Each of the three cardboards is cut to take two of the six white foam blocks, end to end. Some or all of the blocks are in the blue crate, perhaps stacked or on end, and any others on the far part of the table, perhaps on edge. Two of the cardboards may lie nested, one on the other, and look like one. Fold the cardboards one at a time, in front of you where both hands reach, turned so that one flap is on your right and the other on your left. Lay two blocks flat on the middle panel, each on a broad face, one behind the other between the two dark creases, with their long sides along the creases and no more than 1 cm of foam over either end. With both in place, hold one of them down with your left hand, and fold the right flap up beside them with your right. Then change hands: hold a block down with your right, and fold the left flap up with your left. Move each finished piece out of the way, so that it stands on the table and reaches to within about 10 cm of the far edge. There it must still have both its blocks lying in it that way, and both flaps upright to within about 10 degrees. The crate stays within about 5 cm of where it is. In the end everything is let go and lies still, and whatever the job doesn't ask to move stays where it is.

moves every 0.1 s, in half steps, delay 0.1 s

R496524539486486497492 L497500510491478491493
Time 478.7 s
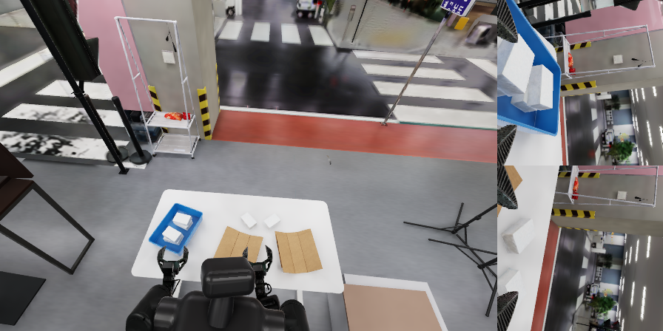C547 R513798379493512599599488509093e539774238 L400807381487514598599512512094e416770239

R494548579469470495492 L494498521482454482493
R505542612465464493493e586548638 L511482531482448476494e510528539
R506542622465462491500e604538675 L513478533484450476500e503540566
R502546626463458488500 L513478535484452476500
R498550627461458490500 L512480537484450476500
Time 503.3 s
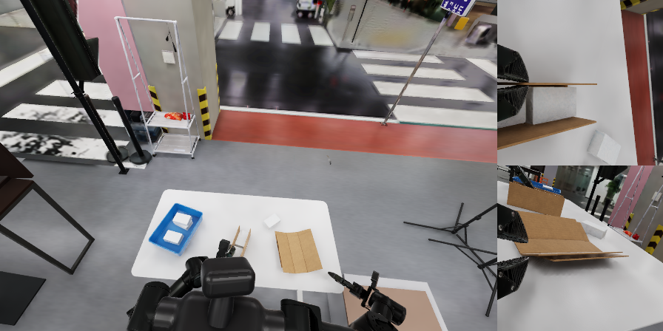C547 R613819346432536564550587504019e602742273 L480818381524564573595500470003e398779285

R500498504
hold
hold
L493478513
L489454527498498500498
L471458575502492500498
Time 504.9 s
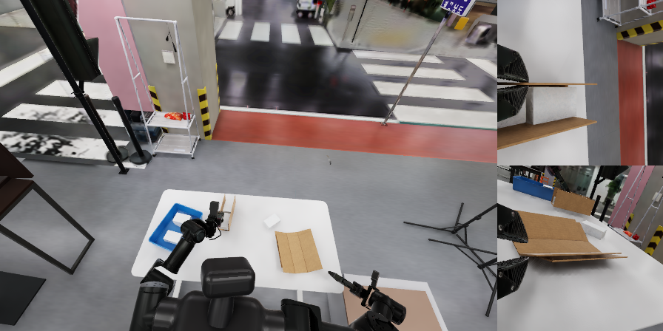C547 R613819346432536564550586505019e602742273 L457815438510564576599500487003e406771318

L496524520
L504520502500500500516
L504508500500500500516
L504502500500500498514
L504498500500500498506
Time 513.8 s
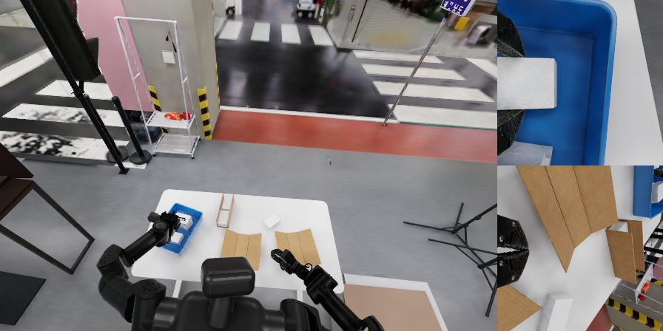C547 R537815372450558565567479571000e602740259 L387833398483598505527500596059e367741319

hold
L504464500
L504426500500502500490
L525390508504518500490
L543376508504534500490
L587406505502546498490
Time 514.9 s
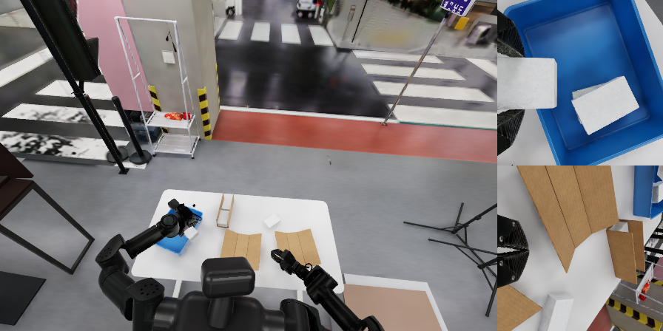C547 R537815372450558564567479571000e602740259 L423808397488598513572500569059e372737327

L637498499500546500490
L635498499500544500490
L635504499500544500490
L635508499500546500490e578488559
L631522499500546500490e584484556
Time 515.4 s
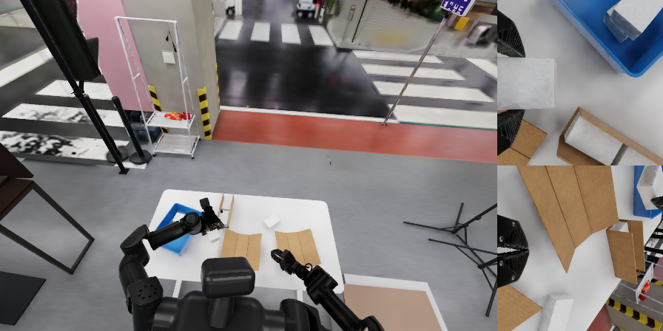C547 R537815372450558564567479571000e602740259 L458809396495599516594499535059e389739339

L625530502502544502490
L623546500500544502490
L620554498500544502490
L602552500500538502490
L588546499500534502490e596484521
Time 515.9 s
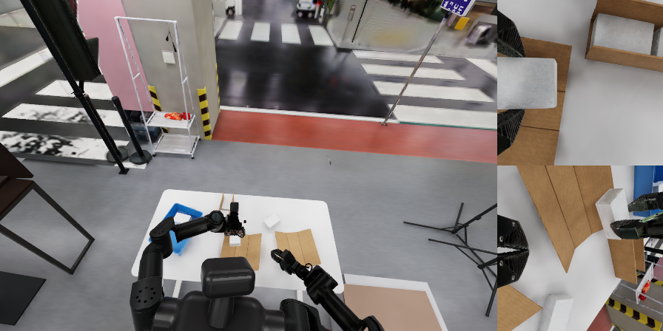C547 R537815372450558564567479571000e602740259 L489819395502598517600499496059e411738348

L545524506500518502490e557484512
L509506507502504504490
L493500509
hold
hold
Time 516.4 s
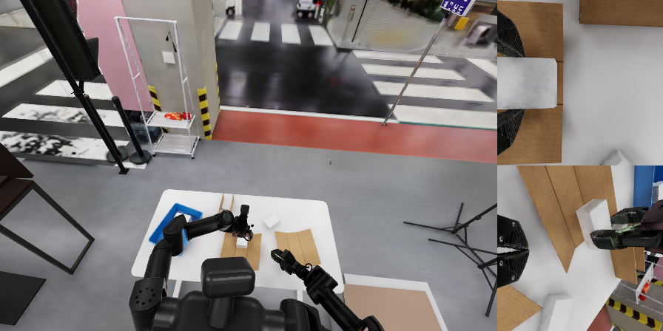C547 R537815372450558564567479571000e602740259 L495822395503598518599500488059e421737350

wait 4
L500524500
L500548500
L500556496
L499550494
L502528496498500500516
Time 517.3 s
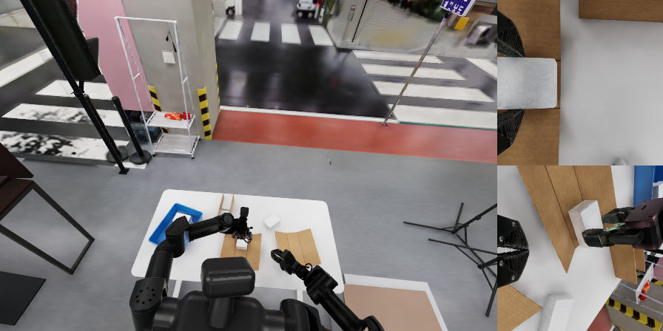C547 R537815372450558564567479571000e602740259 L495831396502598518599500489059e422739349

L501514494498500500516
L504504496500502500513
L504502496500502500506
L504502496
L504502496
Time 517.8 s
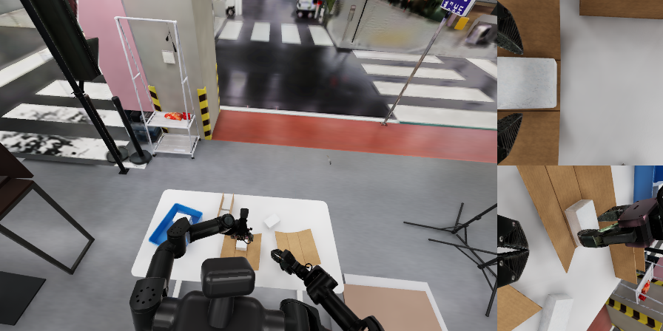C547 R537815372450558564567479571000e602740259 L495832396502598518599500488073e423740349

L502502496
hold
hold
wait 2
L497460492
L494422482
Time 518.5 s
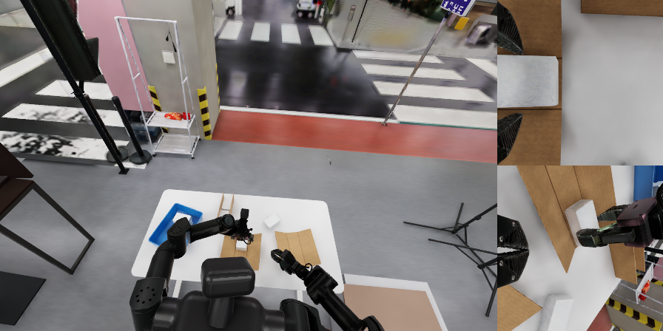C547 R537815372450558564567479571000e602740259 L494831394501599517599501488073e420740349

L453416509502476498513
L407436531502456498513
L367462541500444498511
L369474539500444498505
L367478541500442498500
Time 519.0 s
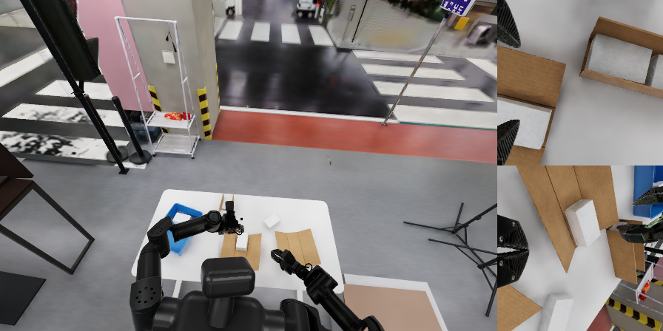C547 R537815372450558564567479571000e602740259 L471817400495598517597500523086e402737347

L369478541500442498500
L366478543500442500500e438478480
L366478543500444500500e446474483
L362476548500444500500
L362476548500442500500
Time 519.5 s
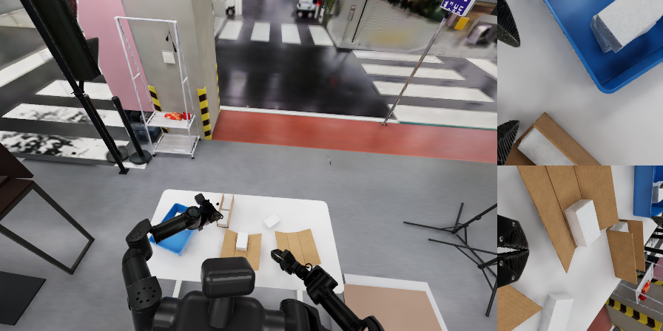C547 R537815372450558564567479571000e602740259 L437813411488599513574500567086e387734341

L360474550500440500500
L364476548500440500500
L364474548502442500500
L370476545502444500500
L420482528500466500500
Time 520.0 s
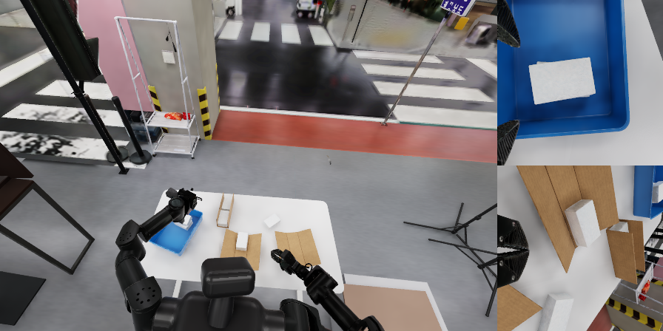C547 R537815372450558564567479571000e602740259 L403808422483598506532500595086e382731339

L475490511500488500500e501486506
L506496501e498488504
L502496502
L498496502
L500496502
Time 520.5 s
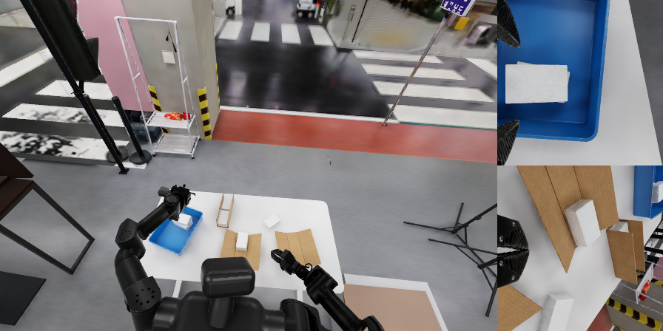C547 R537815372450558564567479571000e602740259 L400807423483598505527500596086e382729340

hold
hold
hold
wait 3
L492534501
L486568501500496500500
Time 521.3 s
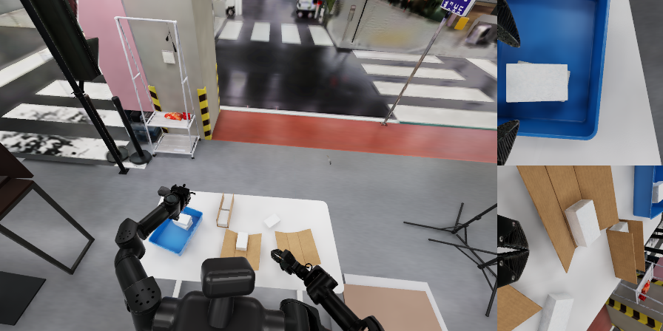C547 R537815372450558564567479571000e602740259 L400808424483598506527499596086e383730340

L485586495
L487584495
L492554497
L495532494
L502514500500500498460
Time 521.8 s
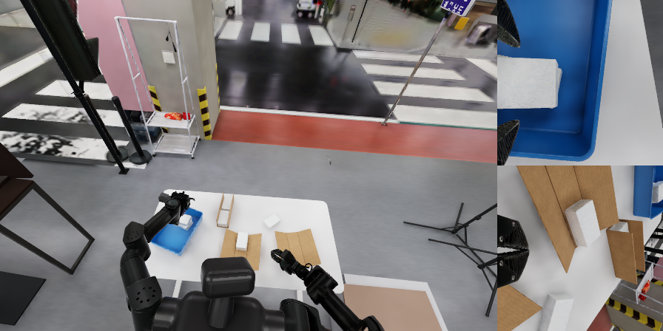C547 R537815372450558564567479571000e602740259 L397823424483598505525500597086e387734341

L502510500500500498460
L502506498500500500465
L504504500500502500481
L504502500500502500488
L502502500500502500488
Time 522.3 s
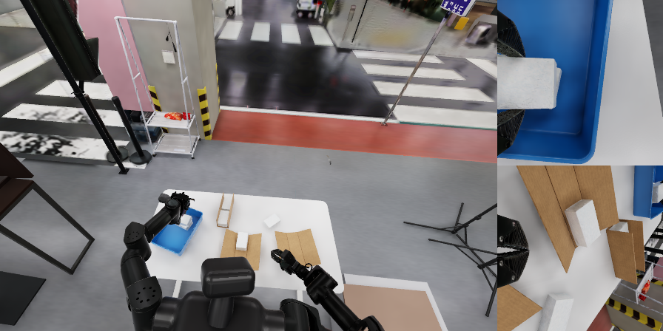C547 R537815372450558564567479571000e602740259 L397824424483598504525500597059e386734341

L502502500500500500488
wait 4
L506462495500502500490
L511424493500504500490
L556420474502524500490
L600442452502542500490
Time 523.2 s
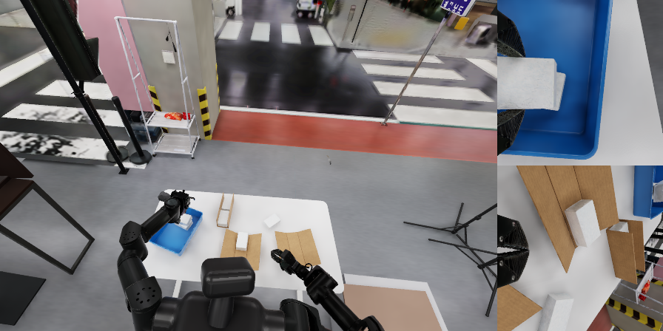C547 R537815372450558564567479571000e602740259 L404813420483598506535500594059e382732339

L628468429500554498490
L623478424500554500490
L619486420500552500490
L625490419500552500490
L623496420498552500490e514492515
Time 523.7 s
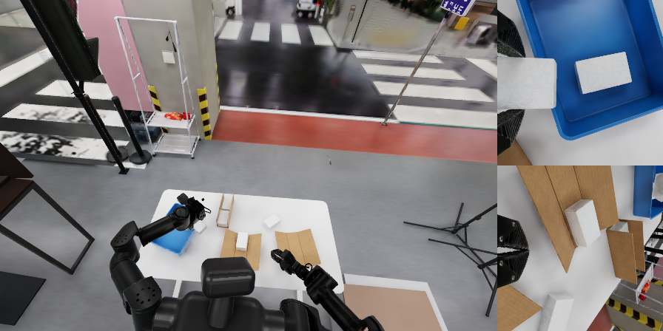C547 R537815372450558564567479571000e602740259 L431808404487598513569499572059e379731337

L625500421498552500490e524490524
L623502426500554502490
L623506426500554500490
L621520422500554500490
L617530426500552500490
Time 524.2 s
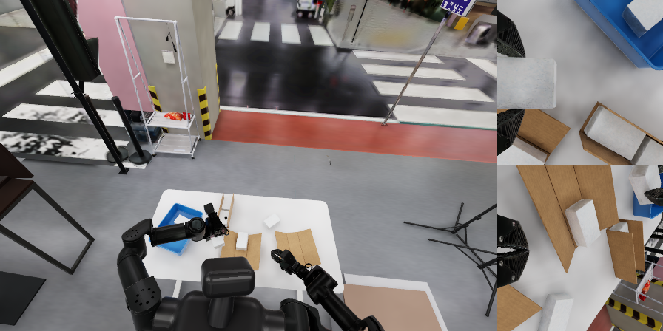C547 R537815372450558564567479571000e602740259 L463809385495598517594499533059e388732343

L615548424498552500490e572506533
L611558427498552502490e580506532
L591554441500546504490
L583548448500540502490
L543530472500522502490
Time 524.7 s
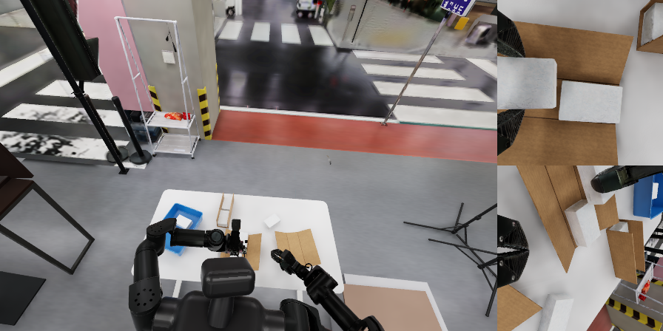C547 R537815372450558564567479571000e602740259 L490821369502598518600499491059e403735348

L511512489500506502490
L494502505
L496502500
L496502500
L496502498
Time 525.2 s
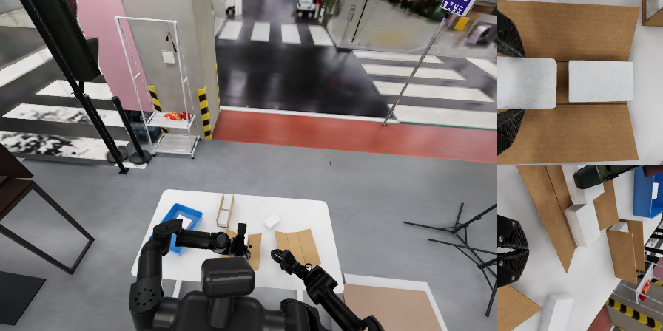C547 R537815372450558564567479571000e602740259 L492823367502598518599500488059e408736349

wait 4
L501524508
L502546516
L501552510
L500544504
L502526498498500500516
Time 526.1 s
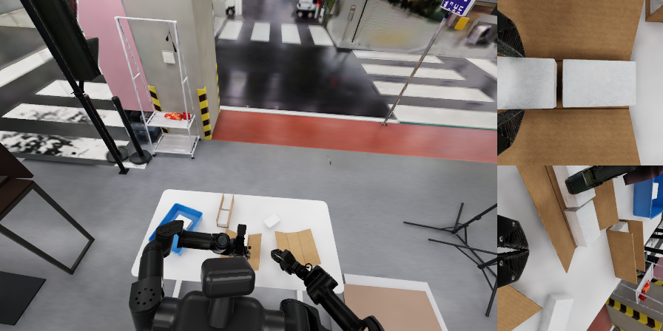C547 R537815372450558564567479571000e602740259 L492831369502598518599500488059e409738348

L500512498498500500516
L504502500500500498513e505490506
L504500500500500498506e505490506
hold
L504498500
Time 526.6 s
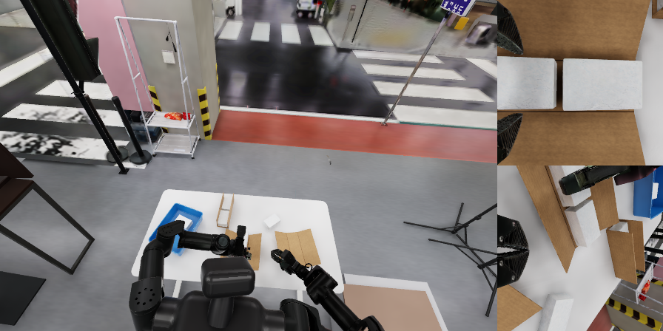C547 R537815372450558564567479571000e601741259 L491833369502598517599500489073e410737349

hold
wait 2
R471526513 L499464492
R442552526 L498426484502502500500
R436570528 L504426516521514492460
R453574531 L506448544539526484460
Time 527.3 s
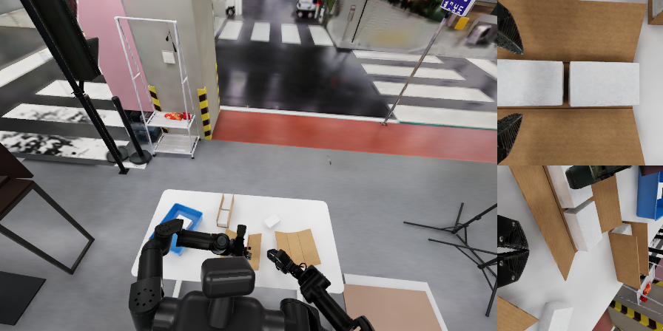C547 R529823375450558565567478571000e597749261 L492823369505597523599498484068e406735349

R478548518 L497480551545530486460
R490516505 L497496549547532485460
L497504549545532486464
L493506549543530486474
L492524543537526488489
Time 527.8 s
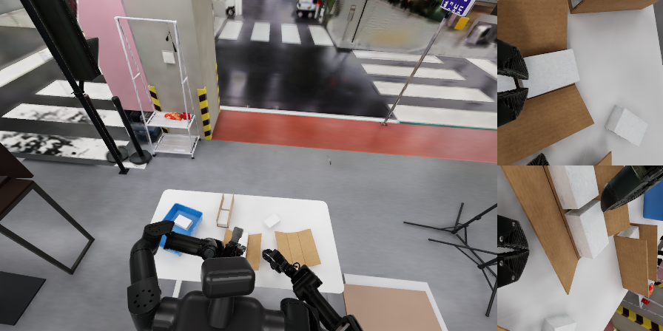C547 R526829377450558564567479571000e592756264 L494818385531576557590497456000e397734346

L489546533531522491500
L487554515516510496500
L486552501
L498526498
L498512496e499512492
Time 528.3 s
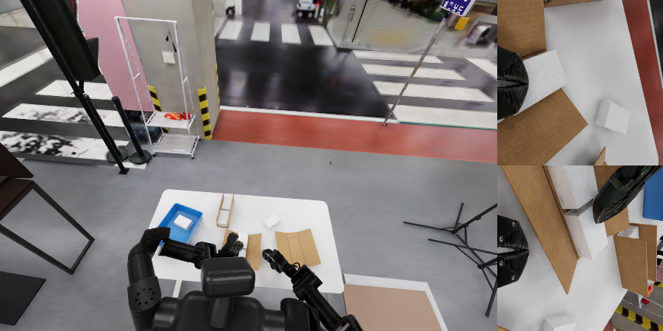C547 R526829378450558564567479571000e592756264 L493826389540566564585500447000e393738343

L498508496
L496508496
L496506496
L496506496
L496506496
L496506496
L496506496
R470496503 L498506496
R442492508 L498506496
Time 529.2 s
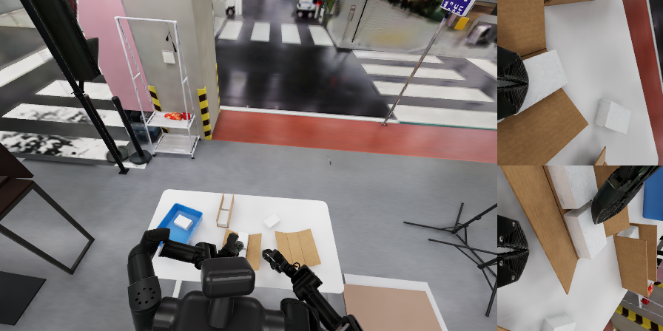C547 R525830378451558565567479571000e591757264 L493827389540566564585500447000e393739342

R430468507 L498506496
R440450506 L498506496
R446452507 L498506496
R448466507 L498506496
R452476505 L498504496
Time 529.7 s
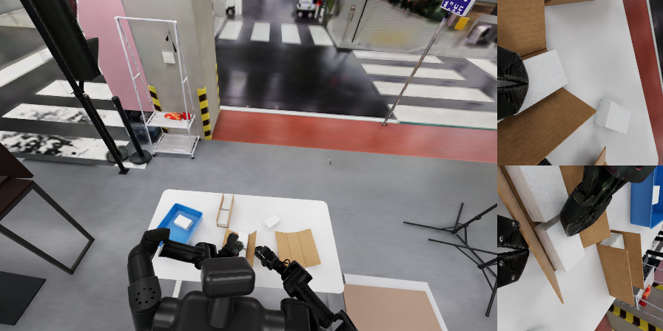C547 R511822379450558564567479571000e587761268 L493827389540566564585500447000e393739342

R452480505 L498504496
R470486503 L498506496
R486492501 L498506496
L498504496
L498504496
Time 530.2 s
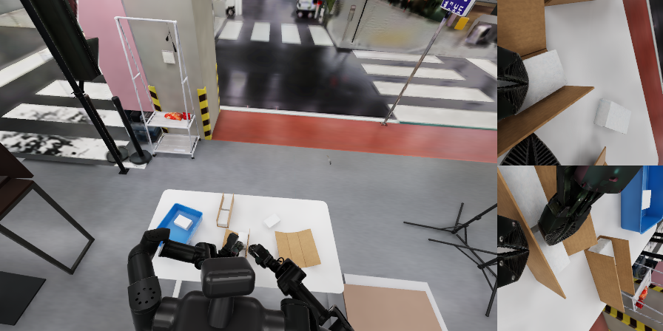C547 R505820380450558564567479571000e585763270 L493827389540566564585500447000e393739342

L498506496
L498506496
L498504496
L498504496
R514484495 L498496504
R527470489 L499488512
R524442500500504500500 L479458508502508502500
R509422507498508502500 L460430504508514503500
R488430519499530506500 L413438495519534504500
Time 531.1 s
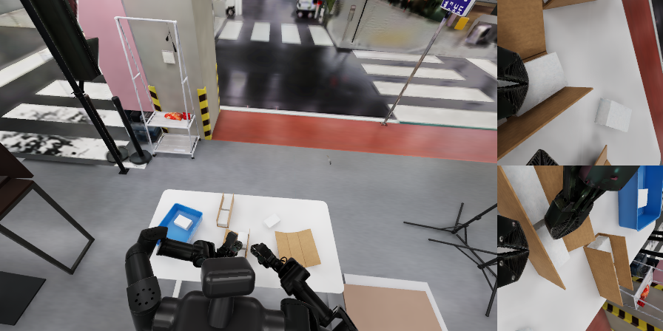C547 R508811379451559564569481570000e582764269 L489821389541567562582502443000e386734339

R476456526495552509500 L382462482525552506500
R455482516489556513500 L343510479525550510500e371460392
R458490518489556515500 L355528478525550508500e401484391
R462496518489558515500 L411562491515530507500
R464504518487558513500 L467582507507512505500
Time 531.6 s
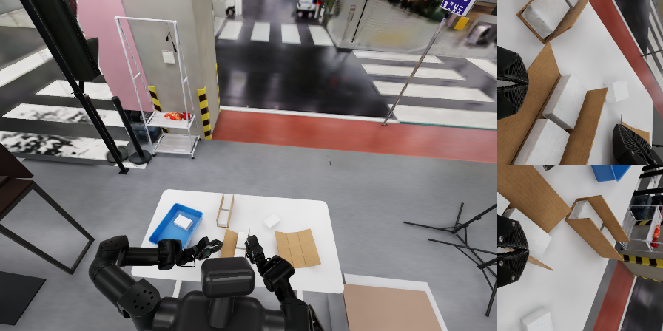C547 R502804385483560578596491528000e556778271 L460823385563558552551520416000e364725324

R461514516487558513500 L511548505504508502500
R459522514487558513500 L500518502
R471558509489538509500 L502498504
R487588507492520503500e519500514 L504494504
R494596499496508500500e538500502 L504494504
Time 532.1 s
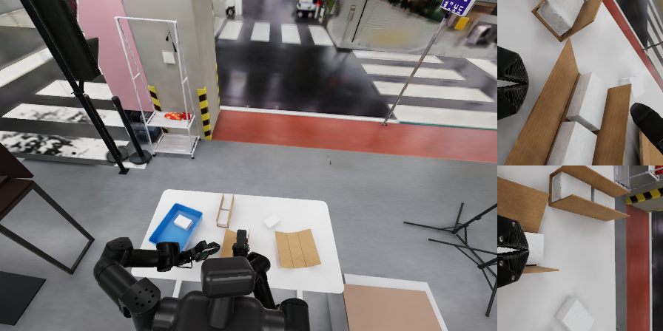C547 R495813389508566574599501488000e533782274 L460829385564558550548521415000e366729325

R500590496 L504494504
R502566496 L504494504
R501550494 L504496502
R502526496e525498514 L502496502
R502514496e525498514 L502496502
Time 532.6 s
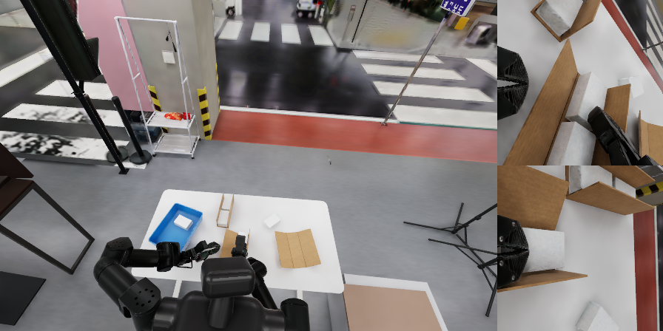C547 R494826389509566574599501487000e539782274 L461829385564557550548522415000e366729325

R502506500
R502506498
R502506498
R502506498
R502506498
R502504498
R502504498
R502504498
R502504498
R502504498 L528498497
L556494494
L569472489
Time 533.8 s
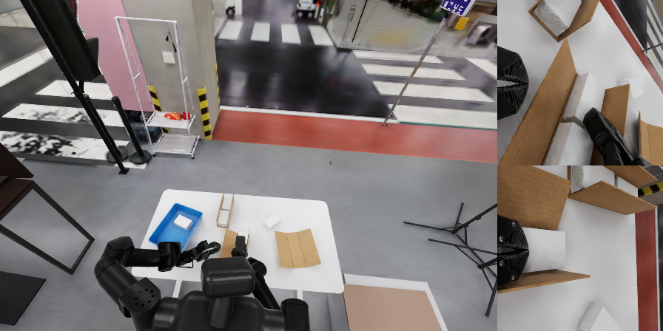C547 R494827389509566574599501488000e541781276 L466829385564558551548522415000e367729327

L559456490
L554456495
L554466495
L548478493
L548482493e515512511
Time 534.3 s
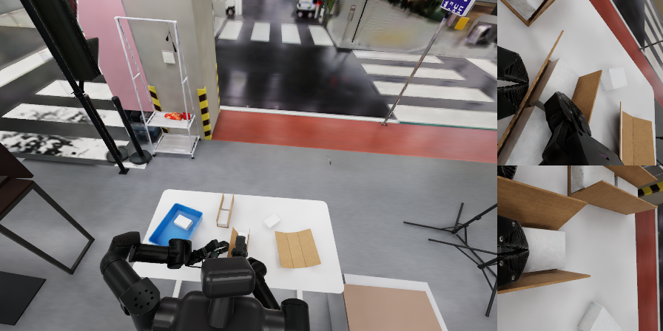C547 R494827389509566574599501488000e541781276 L479820383564558551548522415000e371729331

L530488497e508510503
L514496497
L502502496
L502504496
L502504496
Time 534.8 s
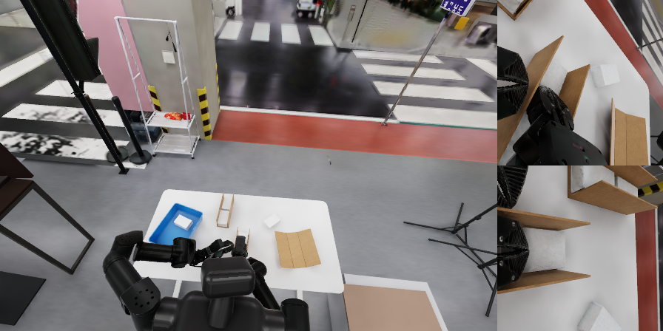C547 R494827389509566574599501488000e541781276 L482819383565557551547522415000e372729331

L502504496
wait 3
R503494506 L473490493
R503484514 L444480487
R503448514e515494535 L452472485496482496526
R503414510e520494540 L482468484493466495526
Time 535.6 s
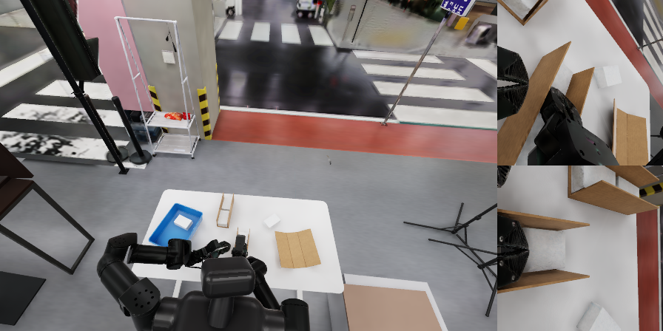C547 R495825389509569572599500487000e544781276 L474816382562557554553521418003e370729329

R532406503505498508519 L518472476491456491523
R565424490504496518519 L526478481489448489509
R614460479502498524517 L538482476487446489500
R628482469503496530507e631464421 L536482478487446489500e556570519
R643496464501498528500e634446408 L538482478487446487500e565580512
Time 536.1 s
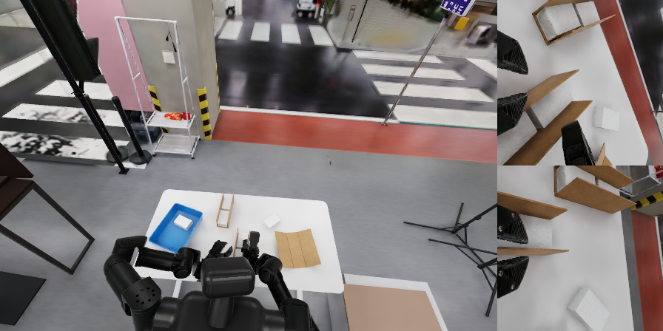C547 R511812384493568573598518493019e561776271 L478811379535559572586510450026e377737331

R641496464501498528500 L534484481487444487500
R641496464501498528500 L532496483489450489500
R643498464501498526500 L527510487491456489500
R645502464501498526500 L512542497493474495500
R645506462499498526500 L504564504498492498500e515544470
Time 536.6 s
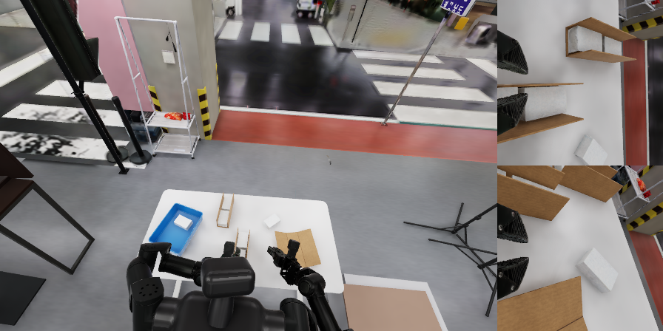C547 R542811375469563571589545499019e586759252 L484812375510564576599498488026e392753332

R647508461498498524500 L494554505e499532470
R645506462499498526500 L496534498
R643510460497498526500 L500510502500500500475
R643514462497498526500 L500504502500500500475
R639522462499496528500 L500500502500502500482
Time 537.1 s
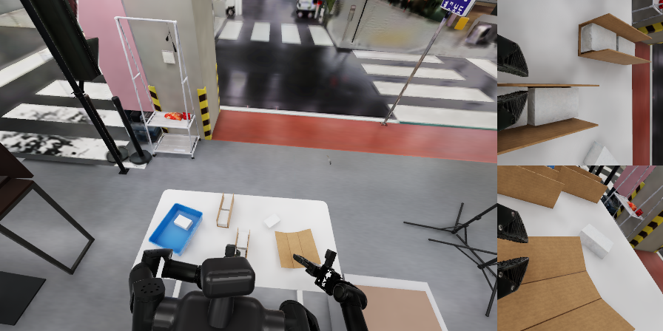C547 R575813365450553569574567503019e596745248 L483819376509564576599499489003e394758328

R637530462499496528500
R633536465497496526500 Le497508488
R631538467497496526500 Le497510486
R618534472498498524500
R603530482498500522500
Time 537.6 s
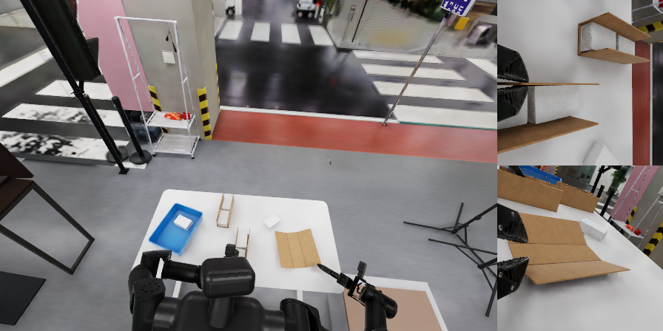C547 R606821353434539564554584505019e600743267 L483819376509565576599499488003e393759327

R556514500499502512500
R521498510499500508500e476504603
R506490518
R499494512e500500500
R497498506e503502492
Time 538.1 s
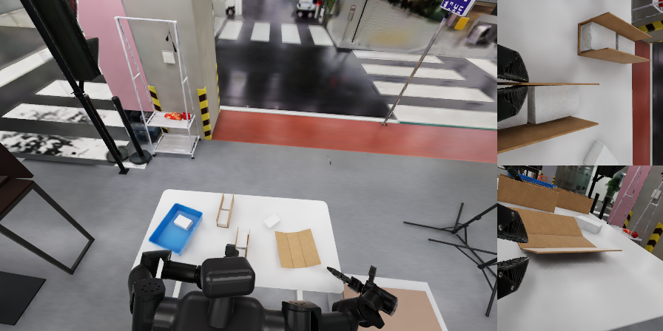C547 R614824351432538563551586503019e596746290 L483819376510564576599499488003e393759327

R497488514506502503500e503500490
R497490512506500501500e505498489
R495496509e505498487
R496498504e505498487
R498498504e507496485
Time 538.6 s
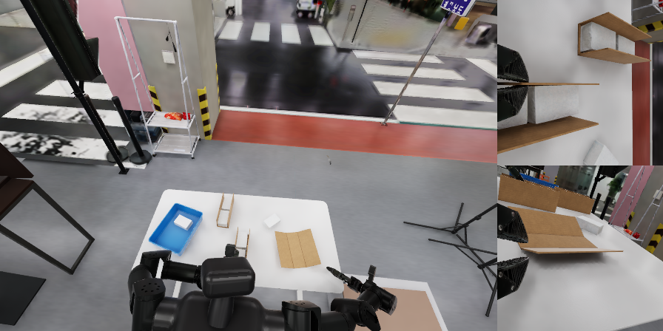C547 R614823353432536564550586505019e596747290 L483819376510564576599499488003e393759327

R500498502e509496485
Re508496483
Re510494481
hold
L502476522
